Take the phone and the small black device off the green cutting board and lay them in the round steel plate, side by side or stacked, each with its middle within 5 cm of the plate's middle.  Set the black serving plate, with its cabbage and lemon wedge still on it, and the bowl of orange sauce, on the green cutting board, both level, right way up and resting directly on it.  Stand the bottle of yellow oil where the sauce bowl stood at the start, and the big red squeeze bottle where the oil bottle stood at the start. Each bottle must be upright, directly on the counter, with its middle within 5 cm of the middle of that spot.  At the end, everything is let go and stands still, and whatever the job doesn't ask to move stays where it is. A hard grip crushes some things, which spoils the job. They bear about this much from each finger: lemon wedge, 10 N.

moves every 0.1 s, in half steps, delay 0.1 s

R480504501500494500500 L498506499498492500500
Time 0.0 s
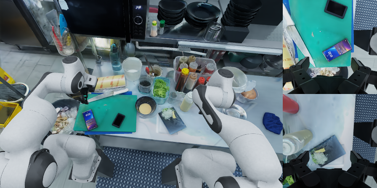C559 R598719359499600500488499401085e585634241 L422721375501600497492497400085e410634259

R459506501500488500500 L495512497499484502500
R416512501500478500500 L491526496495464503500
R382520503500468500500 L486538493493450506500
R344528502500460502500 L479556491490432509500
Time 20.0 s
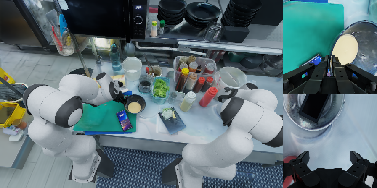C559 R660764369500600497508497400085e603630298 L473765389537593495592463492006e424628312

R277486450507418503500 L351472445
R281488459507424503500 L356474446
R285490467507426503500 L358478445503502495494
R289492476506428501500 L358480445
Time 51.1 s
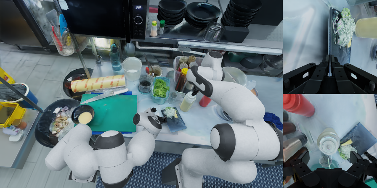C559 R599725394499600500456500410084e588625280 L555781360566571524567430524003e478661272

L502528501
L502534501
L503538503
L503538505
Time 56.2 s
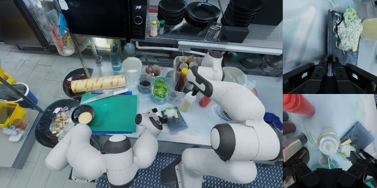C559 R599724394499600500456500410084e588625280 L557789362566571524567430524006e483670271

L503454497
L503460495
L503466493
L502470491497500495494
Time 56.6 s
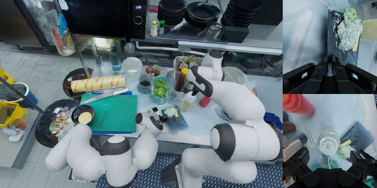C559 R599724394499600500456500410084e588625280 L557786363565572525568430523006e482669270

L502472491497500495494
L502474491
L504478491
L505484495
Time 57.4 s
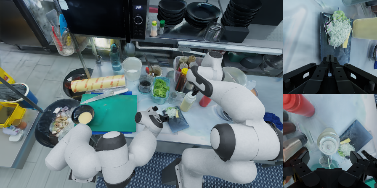C559 R599724394499600500456500410084e588625280 L558780362567570524566428524001e479663272

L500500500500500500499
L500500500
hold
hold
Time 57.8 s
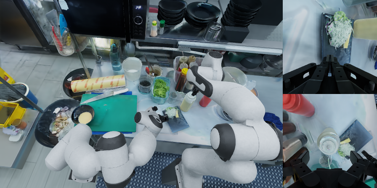C559 R599724394499600500456500410084e588625280 L557781362567570524566429524001e479663272

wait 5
L499504506500502500514
L496510511500502502511
L496520511500502502510
L496530509
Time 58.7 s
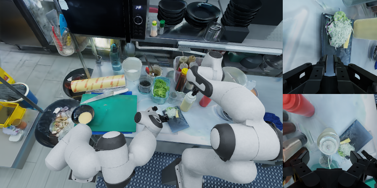C559 R599725394499600500456500410084e588625280 L557781362567570524566429524014e479663272

L498536509
L500542508
L502542510
L505540511
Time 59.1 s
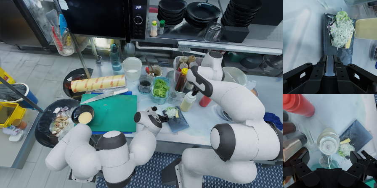C559 R599725394499600500456500410084e588625280 L557782362567570523566429524012e480663272

L510536514
L516530515
L521526518
L525524519
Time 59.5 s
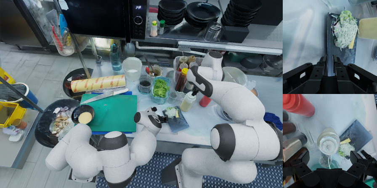C559 R599725394499600500456500410084e588625280 L556784362567571522567430523012e480664272

L525524519
L523524519
L518524516
L516524515
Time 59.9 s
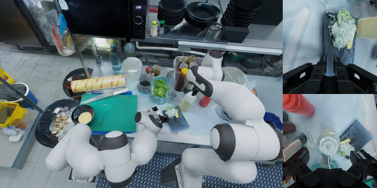C559 R599725394499600500456500410084e588625280 L558784362567571522567429523012e481665273

L513524513
L511524514
L511524514
L510524514
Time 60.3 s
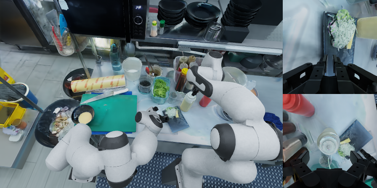C559 R599725394499600500456500410084e588625280 L559785363567570522567429523012e481666273

L507520511
L504512507
L500508502
L500504500
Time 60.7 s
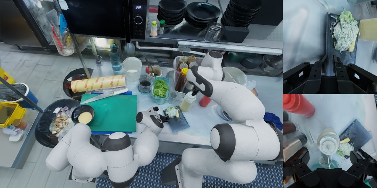C559 R599724394499600500456500410084e588625280 L560787364567571524567429523012e483669273

hold
L501494498
L501492498
L500492498
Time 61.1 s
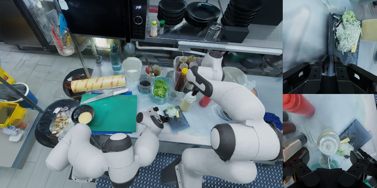C559 R599724394499600500456500410084e588625280 L560788364566571524567429523012e484670273

L500492498
L500492498
L500492498
L500492498
L502492500
L504492499
L506494501500500498495
L507496503500500500495
L505498503
L505500503
L504500501
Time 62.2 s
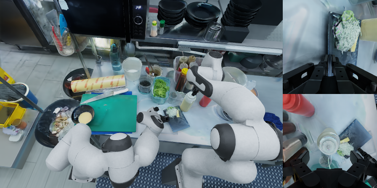C559 R599724394499600500456500410084e588625280 L561788365567571524567429523008e484670273

L504500501
L504500501
L504500501
hold
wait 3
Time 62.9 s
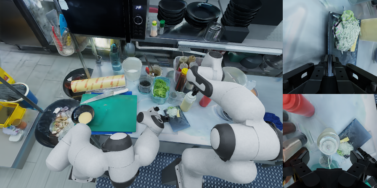C559 R599724394499600500456500410084e588625280 L561788365567570524566429523008e484670273

hold
hold
L498500500500500500505
L498502500500500500505
hold
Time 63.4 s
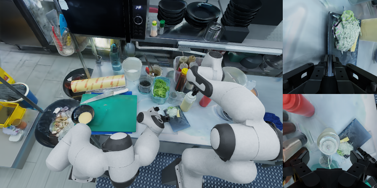C559 R599724394499600500456500410084e588625280 L561788365567570524567429523010e484670273

L498504500
L498506500
L500506500
L502508500
L504508501
L502508501
L502508501
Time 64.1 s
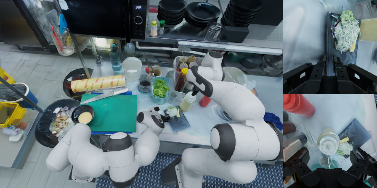C559 R599724394499600500456500410084e588625280 L562788365567570524566429523013e484670273

L500508500
L500508500
L500508500
L500508500
L500508500
L500508502
L499506502
L499504502
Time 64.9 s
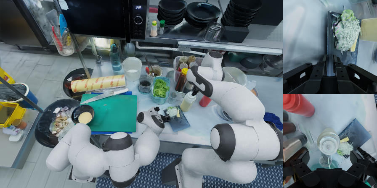C559 R599724394499600500456500410084e588625280 L562788365567570524566429523013e484671274

L500504502
hold
hold
hold
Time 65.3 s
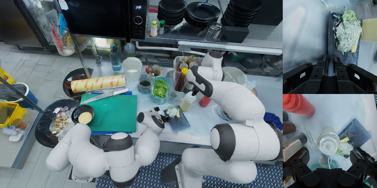C559 R599724394499600500456500410084e588625280 L562789365567571524567429523013e485671274

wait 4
L502498501
hold
hold
L502500501500500500488
L500500502500500500488
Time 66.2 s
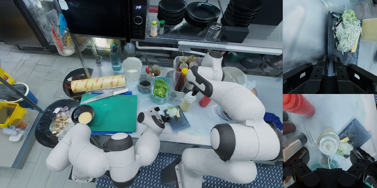C559 R599724394499600500456500410084e588625280 L562789365567571524567429523012e485672273

L500500502500500500489
L500500500500500500494
L500500500500500500494
L500500500500500500494
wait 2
L498492500
L496482499
L494474499
L491464498
L491456496
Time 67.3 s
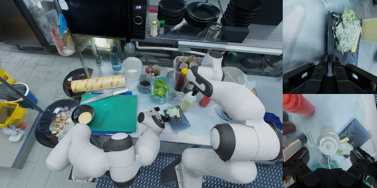C559 R599724394499600500456500410084e588625280 L562789365567571524567429523006e485672273

L488450495
L489452490
L490456486
L492462481
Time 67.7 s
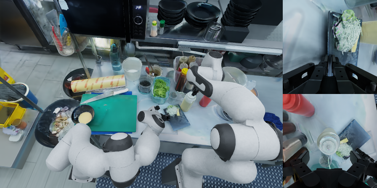C559 R599724394499600500456500410084e588625280 L562787367566571525567429523006e485671273

L492464481
L492466481
L492468481
L496474482
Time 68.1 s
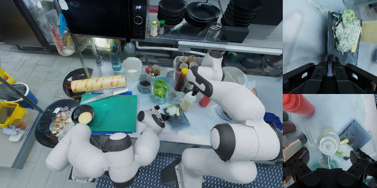C559 R599724394499600500456500410084e588625280 L561785366566571525567430522006e484670273

L499480488
L503488493
L504496499
L503502503
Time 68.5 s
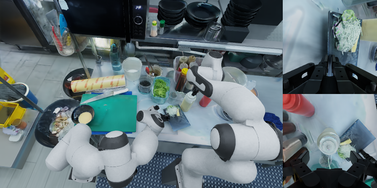C559 R599725394499600500456500410084e588625280 L560782364567571523566429524006e481665273

L503506505
L503506505
L503506505
L503506505
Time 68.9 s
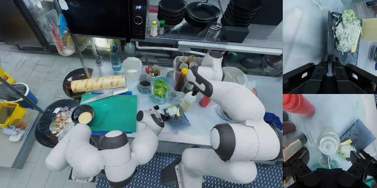C559 R599725394499600500456500410084e588625280 L560782364567571523566429524006e481665273

L503506505
L503506505
L503506505
L503506505
R501520504 L487502505500504500494
R501538506 L472496503500510500494
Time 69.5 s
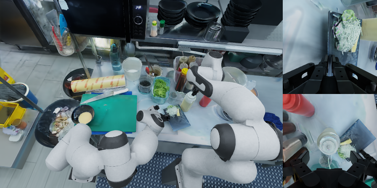C559 R599725394499600500456500410084e588625280 L560782364567571523567429523006e481665274

R501562506 L446490498500518500494
R499578506 L422480494498524499494
R500582508 L397472489496530499494
R500578510 L380464479493534497494
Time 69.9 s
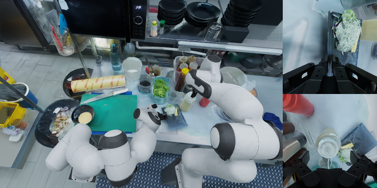C559 R599731394500600501456501410084e588625282 L554782367567571520570430516006e480664275

R501566512 L366460472493532496494e424388559
R501554512 L356460466490528494494e414380570
R501538512 L354466467490524492494
R501524512 L355470468488522491494
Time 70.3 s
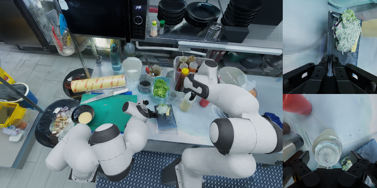C559 R599740394499600501456501410084e589626286 L535780369567574512574433504006e476656279

R501514512 L356476474487520489494
R501510512 L357480478487520489494e417418592
R500510510498500499460 L361484484489520488494e420428595
R500510510498500499460 L364482489489520488494
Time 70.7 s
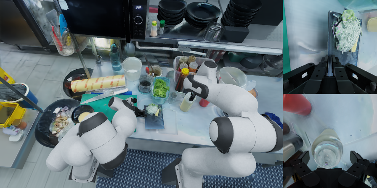C559 R599741394499600501456500410083e589626287 L512779370567575504575434498006e469646288

R500510510498500499460 L370480496490518486494
R500508510498500499460 L373480501490516486494
R502506508498500499460 L377482509491514488494e445468589
R502506508498500499460 L379486516491512488494e452478592
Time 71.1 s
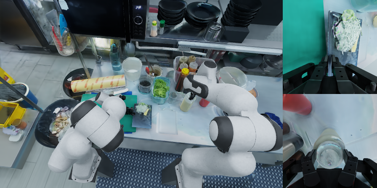C559 R598741394499600501456500410056e589626287 L490779374567575497574433492006e463642300

R497488503498500499460 L382486524493510487494
R490470500 L386484529494510485494
R483450496 L399482532495510487494
R476428493 L407484534495510489494
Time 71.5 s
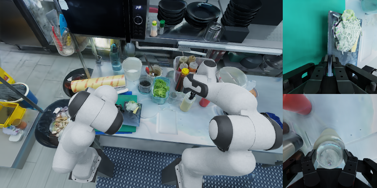C559 R598741395499600499457499410056e589626288 L469778379567574493573432489006e460642313

R458420485 L426494528494510493494e482514572
R442414479 L441504520493510496494e493522565
R413420461506504499490 L466522506493510497494
R387430447506504501490 L486534495491508498494
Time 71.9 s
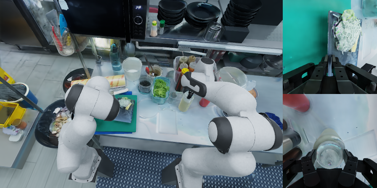C559 R593737394500600497458497409056e588626286 L456777386569572492570430487006e456642323

R366440437506504501490 L499538486491508498494
R355450427506504501490 L506538482491506498494
R354456432506504501490 L507532486493504497494
R356460437506504501490 L508528490495502497494
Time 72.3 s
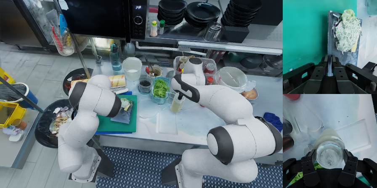C559 R573734389501600497458498409056e585626281 L454781386568572489571431486006e457645328

R360464455507504503490 L509518494495500495494
R361466469505506503490 L511512493497500495494
R361468487505506503490 L509508496497500495514
R358470509505506503490 L509508494497500495507
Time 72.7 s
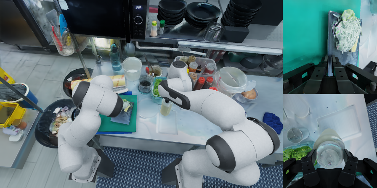C559 R551733382501600498458498409056e582626278 L454783385568572488571431486006e459647330

R357474528505504503490 L509508494497500497507
R357480540503504503490 L509508494
R376486542503504503490 L497500495
R397490541 L487490497
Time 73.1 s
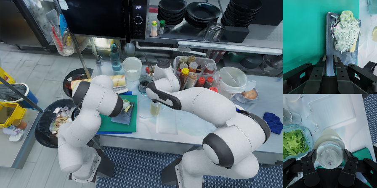C559 R531733383500600498458498409056e580626284 L454783385569571488570430486013e459648330

R432496535504504499490 L477480499498500500505
R461500528506504499490 L470472503498500500505
R484492518507504496490 L457460502e466472494
R495480514507504496490 L451450499e455464490
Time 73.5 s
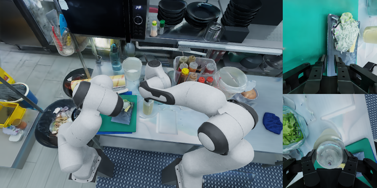C559 R520738386498600496458496409056e578628294 L452781386570571489569429487018e459648330

R498470509507502496490 L452448499
R498462509508502498490 L461446499
R498462509510502498490 L480456494
R498462509509502496490 L494466491497498495500
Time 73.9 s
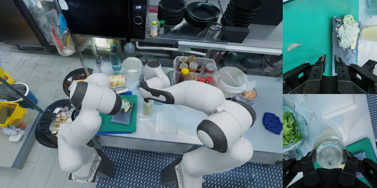C559 R519739387499600496457496410056e578628296 L445777388568572488571431485018e457647330

R501466504507502496490 L504474489495500495500
R504472499505502497490 L505480486495500495500
R509482494 L505480486495500495500
R511490493 L505480486495500495500
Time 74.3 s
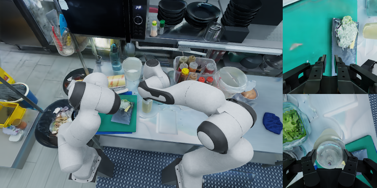C559 R518735389499600500457500410056e578628295 L444776388568572488571431485018e456646330

R511500493 L506480490497498495500
R507506496 L505482495499496496500
R503510497 L505488497
R501508496 L503496497
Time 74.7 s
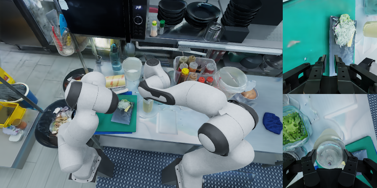C559 R519734388500600500456500410056e578628293 L444773387569571487570429486018e453644329

R500506498 L503502495
R498504500 L501506496
L500506498
R497500503 L500506500
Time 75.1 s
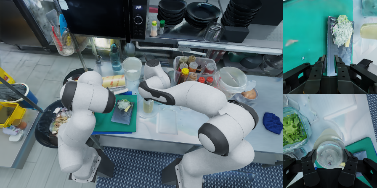C559 R520735387501600499456500410056e578628293 L444772386571570488569428487018e450642328

R497500503 L500506500
R497500503 L500504502
L498504500
L498504500
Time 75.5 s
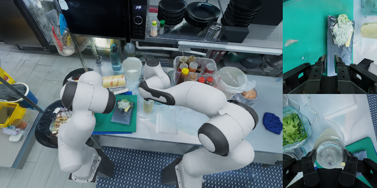C559 R520735388501600500456500410056e578628293 L445773386570570488569429487018e451642328

L496504501
L496504501
L496504501
R500514500 L490486502500500508509
R500526500 L482468504501500514509
R500534500 L472434503504500526526
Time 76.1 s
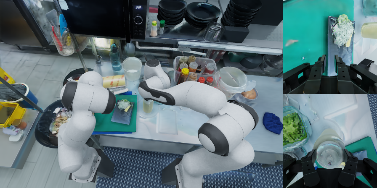C559 R519735388500600500456500410056e578628293 L444772387569572488570430487023e451641326

R498538500 L469408501506502535519
R498534500 L467384500508502541538
R497528503 L467376498509502545527e577518348
R495522503 L460390497509502547535e592544369
